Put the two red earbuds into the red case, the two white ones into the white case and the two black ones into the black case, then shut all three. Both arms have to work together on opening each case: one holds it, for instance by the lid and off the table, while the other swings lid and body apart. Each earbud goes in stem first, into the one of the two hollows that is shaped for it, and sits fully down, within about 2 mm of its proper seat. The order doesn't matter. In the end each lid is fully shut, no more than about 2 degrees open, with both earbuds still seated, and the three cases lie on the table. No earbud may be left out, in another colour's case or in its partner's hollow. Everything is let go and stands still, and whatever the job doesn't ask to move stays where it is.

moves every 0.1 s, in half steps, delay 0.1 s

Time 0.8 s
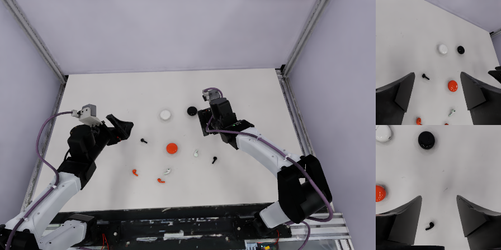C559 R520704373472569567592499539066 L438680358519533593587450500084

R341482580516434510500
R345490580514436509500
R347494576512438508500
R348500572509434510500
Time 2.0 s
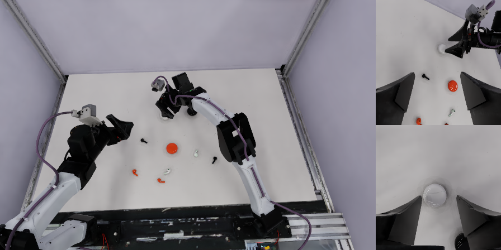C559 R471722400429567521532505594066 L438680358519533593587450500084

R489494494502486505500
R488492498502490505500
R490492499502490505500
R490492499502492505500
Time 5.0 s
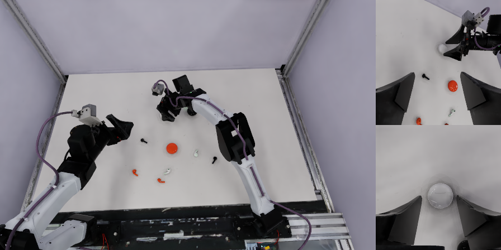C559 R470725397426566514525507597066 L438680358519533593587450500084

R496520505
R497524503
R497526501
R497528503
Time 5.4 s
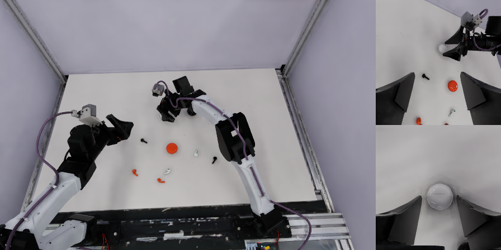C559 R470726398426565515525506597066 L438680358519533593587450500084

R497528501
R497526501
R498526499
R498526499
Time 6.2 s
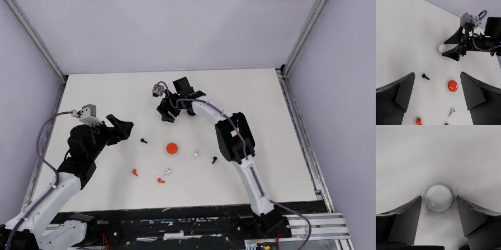C559 R470727398425565516525505597066 L438680358519533593587450500084

R498514499
R498512499
R499512497
R499512496
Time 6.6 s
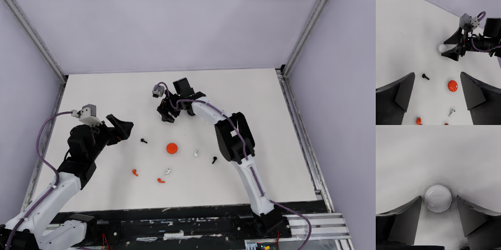C559 R470728399425564517525504597066 L438680358519533593587450500084

R499506496
hold
R499498497
hold
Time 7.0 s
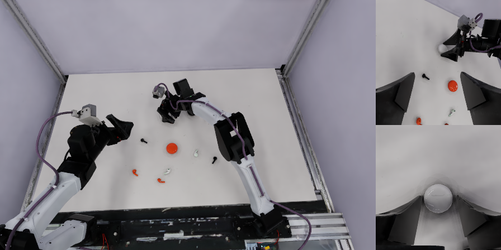C559 R470730399426565517526505597066 L438680358519533593587450500084

hold
R499498497
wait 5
R501498498500502500460
R501498498500502500460
R501498498500502500460
R501498498500500500460
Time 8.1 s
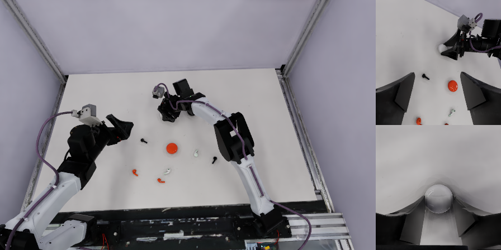C559 R470730398426565517526505596049 L438680358519533593587450500084

R501498498500500500460
R501498498501500498460
R501482498 L502500501504512506460
R501466498 L501500503507524511460
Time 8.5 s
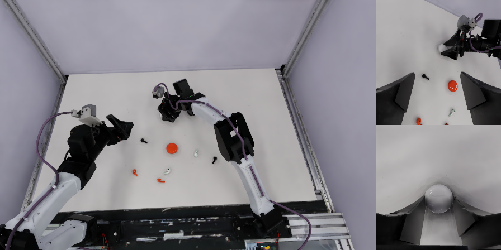C559 R469730399426565517526505596049 L438680358519533593587450500079

R503438499 L510498508514546520460
R503410499 L520496515521566526460
R503400499505500510490 L538484524527580531460
R501392503512498521490 L553464531536590531476
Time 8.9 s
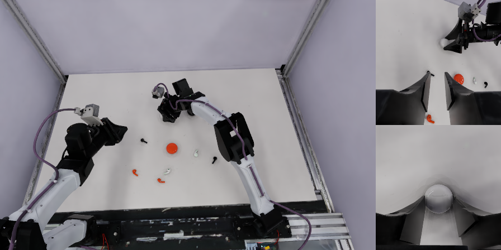C559 R470729397427567515526507596049 L438685358532536588589457486013

R494386487520494539490 L567446538543596530500
R488384475528488552490 L572448538545598530500
R476386460534482561490 L572464536540596531500
R464382458538480566490 L570480529534594531500
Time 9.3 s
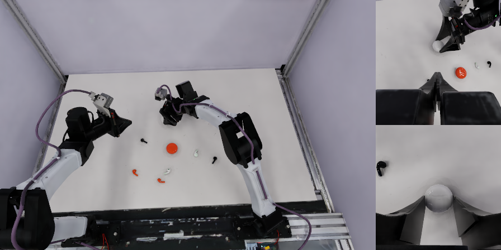C559 R471725389422561514525510596049 L445683364560531573580474445000

R458378462544476568490 L571490522529594531500
R458380462548472570490 L571498516527594531500
R463386479548472563490 L571506503524594529500
R470392494546474556490 L568514492522592529500
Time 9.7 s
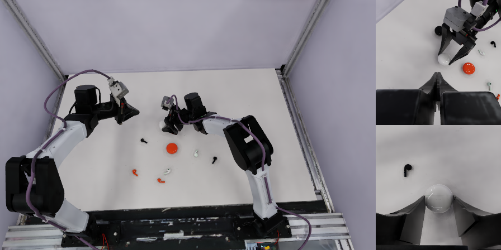C559 R469721379409540512516506599049 L452682373579535550554496416000

R476398509538480543490 L560522480516588527500
R485412514531486532490 L552526472514584526500
R493434514523492521490 L542524459507574522500
R498452512514494513490 L532522452503564516500
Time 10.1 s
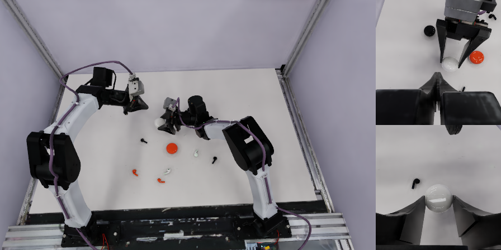C559 R465712378403522509508496600049 L459685378586545522518515403000

R502462511511496510490 L537530449497544508500
R502466511510496508490 L545540454495528502500
R502468511510498508490 L547542461492516499500
R502474511509498505490 L543542473492510497500
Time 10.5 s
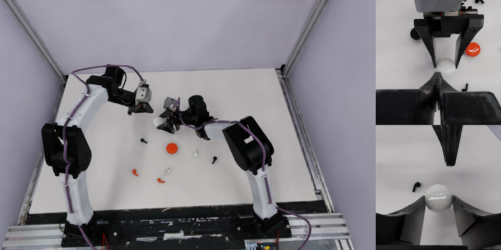C559 R464710378402519507506493600049 L463690374586550505496517402000

R501478511507500505490 L527524488497504497500
R499482508 L514514496
R496484505 L508508496
R498486506 L506504494494500498500
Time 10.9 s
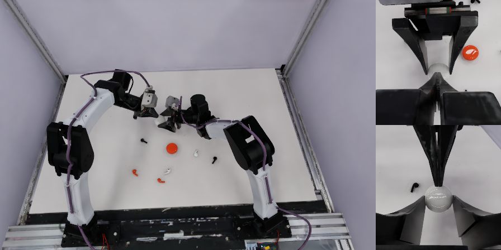C559 R465708379402517508506492599049 L467694373586550503493518402000

R497488503 L505502491492500497500
R497488503 L506502489492500497500
R497490503 L506502489492500497500
R497492501 L506502489492502497500
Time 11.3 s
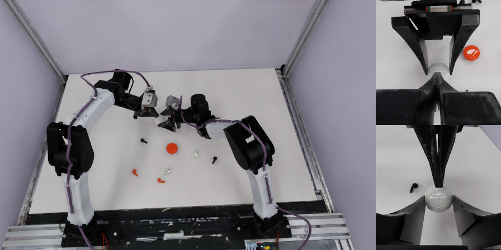C559 R465708379402517508506491599049 L467694373586550503493518402000

R497494501 L505502491494502498500
L505502491494502498500
L505500493
L502496494
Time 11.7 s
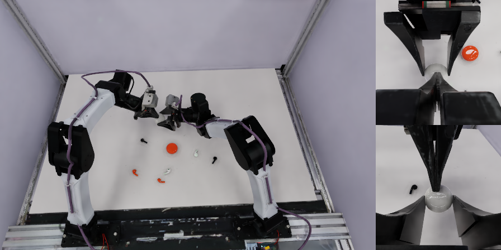C559 R465706380402516508506490599049 L467695373586551503493516402000

L501494496
L503492499
L503492503
L503492503
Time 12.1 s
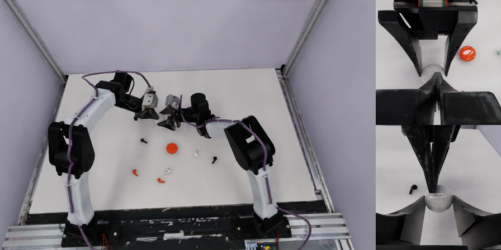C559 R465706380402516508506490599049 L467695372586550501493514401000

L501494504
L501494504
L501494504
L501494504
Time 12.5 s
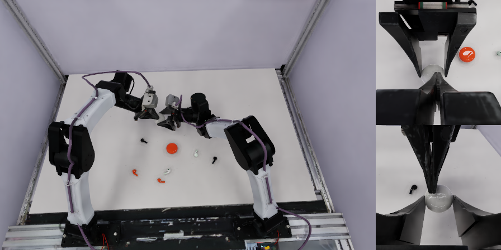C559 R465706380402516508506490599049 L467695372587550501493514401000

L499496504
hold
hold
hold
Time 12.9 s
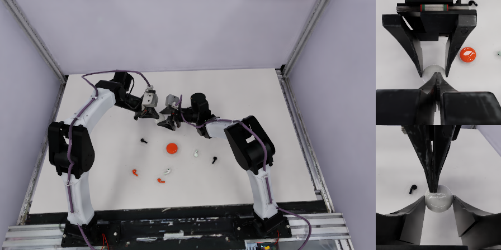C559 R465706380402516508507490599049 L468694372587550501493515401000

L502504513501498503500
L506508525502496505500
L498514523502494505500
L490526511501494504500
L483536505501494504500
L479544505498496506500
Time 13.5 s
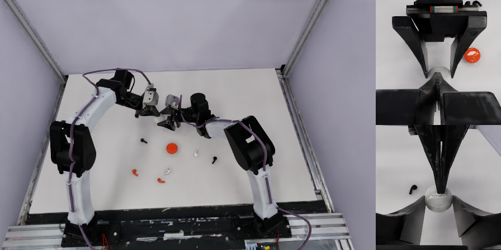C559 R464706380402516508507490599049 L468695374587549502494516402000

L479536505500496506500
L483528507501496504500
L481526506501496504500
L478526507501496504500
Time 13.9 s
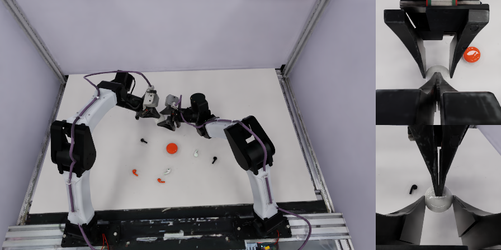C559 R464707380402517508507490599049 L468696374587549502494515401000

L477526505500496506500
L475524504500496506500
L473522505500496506500
L471520505498496506500
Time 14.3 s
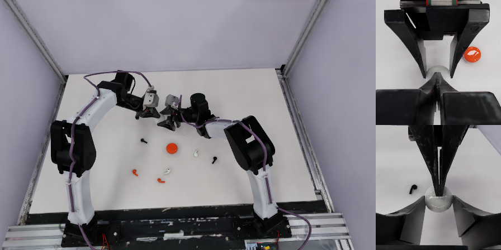C559 R464707380402517508507490599049 L468696374587549502493516402000

L469520504498496506500
L466520505498496506500
L465522505498496506500
L465526505497496508500
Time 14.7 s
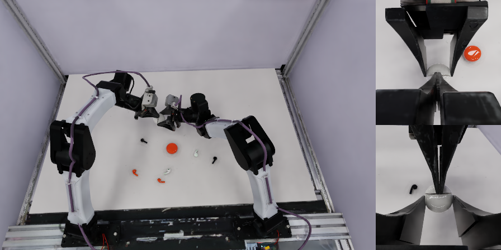C559 R464707380402517508507491599049 L467696374587549502493517402000

L464528507497496508500
L462532506497496508500
L462528506497496508500
L463524504497496508500
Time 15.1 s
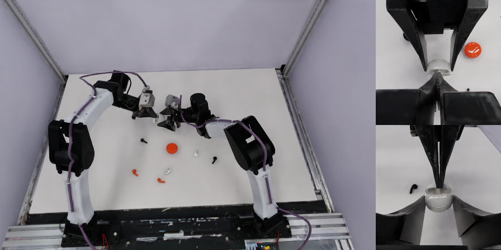C559 R465707380402517508507491599049 L464697375587549503494517402000

L465520503498498506500
L466512501498498506500
L472510503498498506500
L476508502498498506500
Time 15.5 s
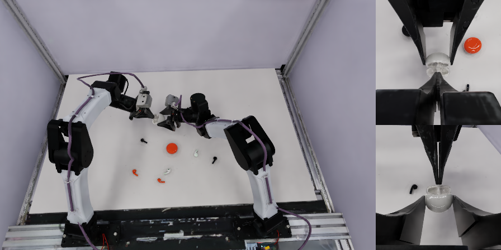C559 R464707380402517508507491599049 L461698375587549503494516401000

L482510502
L483510500
L485512501
L484510503
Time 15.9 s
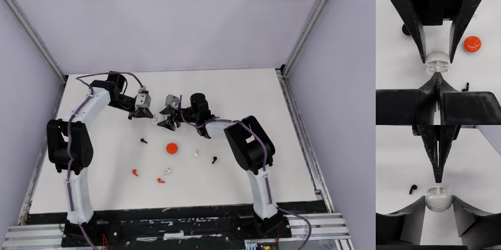C559 R464707380402517508507490599049 L461698375587549502494516401000

L484510503
L487508502
L491506501
L496504501
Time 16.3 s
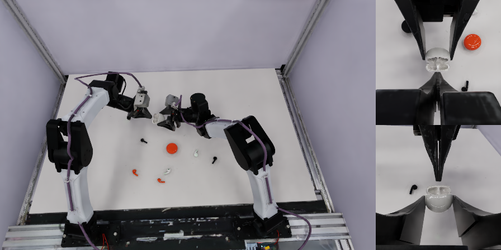C559 R464707380402516508507490599049 L459699375587550503494515401000

hold
hold
hold
hold
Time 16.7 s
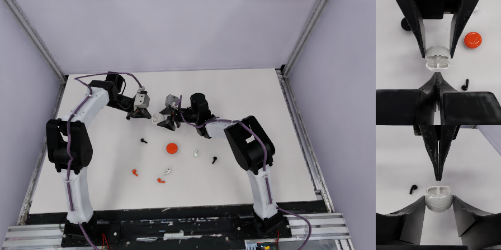C559 R464707380402516508507490599049 L459699375586551503495515401000

hold
R522502516498504499490 L508500496501492498535
R541502533498506499490 L515498494499484497535
R578502563500510500490 L529500485497472497529
R607502588500512500490 L542482483501460496500
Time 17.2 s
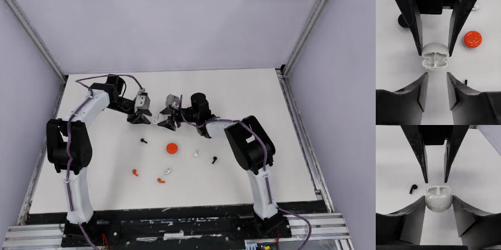C559 R466706381402516508507490599049 L458703374585552504498511401034

R609504589499514497490 L571462478508454494500
R593516573497512497490 L595452478511448493500
R550534532492504493490 L612456475511444491500
R516544503489498494490 L619466474510438489500
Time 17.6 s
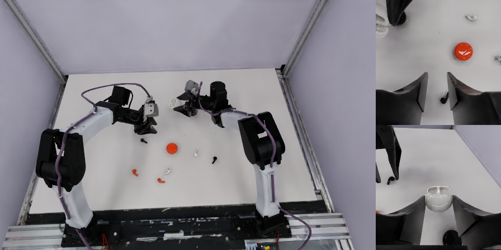C559 R483701396403513519517487598049 L468704364582555517516506401035

R501546492489496494490 L620474472508436488500
R498542493491496495490 L620474472509434486500
R499540496491498495490 L617472475512430485500
R499540496491498495490 L613474474512426485500
